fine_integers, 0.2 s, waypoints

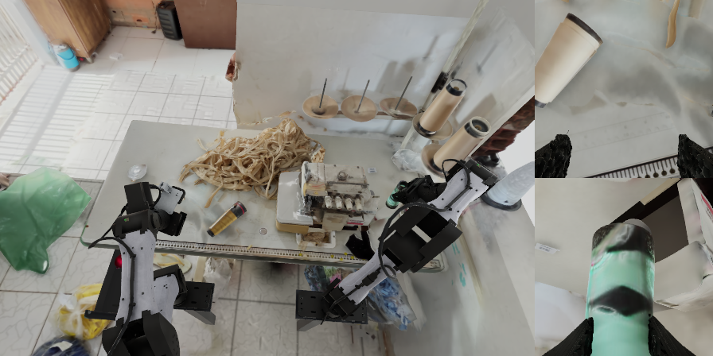R 312 -416 160, 39 42 -82, -71 70 2, 28. L 205 267 110, 51 -6 -86, -26 -96 -9, 68. Camera -138 -25 926, 53 1 -85, 7 -100 3
31186,-41635,15993,-9878,23647,3336,2794,20464,26655,10985,-29835,4376,-8234,6773

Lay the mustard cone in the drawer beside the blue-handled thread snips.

31198,-41568,15989,-9821,23675,3353,0,20243,19242,11028,-30392,8513,-8049,6846
